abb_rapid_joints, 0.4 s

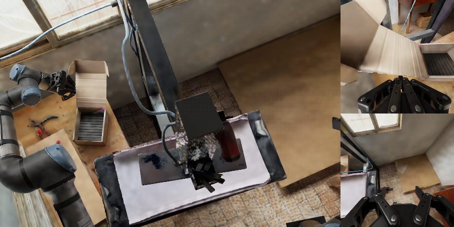R joints -73 -54 -112 -78 81 15, 376 -540 563, 47 -3 -88, -1 -100 2, 88. L joints -74 -159 -41 -88 53 124, 842 405 90, -8 -65 -76, -98 19 -5, 0. Camera 145 83 1587, 32 -6 -95, -18 -98 0
T_ROB_R: MoveAbsJ [-72.9,-54.0,-111.5,-77.7,80.6,15.0], vmax, fine, tool0;
T_ROB_R: g_MoveTo 87.6;
T_ROB_L: MoveAbsJ [-74.3,-159.3,-41.0,-88.2,53.3,123.7], vmax, fine, tool0;
T_ROB_L: g_MoveTo 0.4;

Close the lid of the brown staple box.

T_ROB_L: MoveAbsJ [-73.0,-157.7,-41.1,-92.8,48.3,127.3], vmax, fine, tool0;
T_ROB_L: g_MoveTo 0.1;
